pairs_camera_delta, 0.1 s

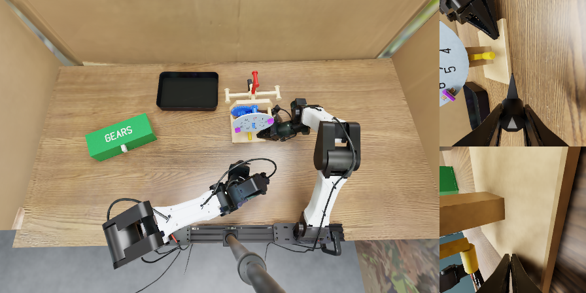R 164 -45 934, -82 22 52, 56 24 79, 0. L 76 68 815, 19 -48 85, -6 86 50, 20. Camera 893, -1 -33 -94

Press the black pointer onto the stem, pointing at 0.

R: position x=+11 y=+17 z=+22 rotation rx=-2.4 ry=+4.7 rz=-2.4 grip=+1 | L: position x=+0 y=-14 z=-16 rotation rx=+6.9 ry=+7.4 rz=-12.0 grip=-11
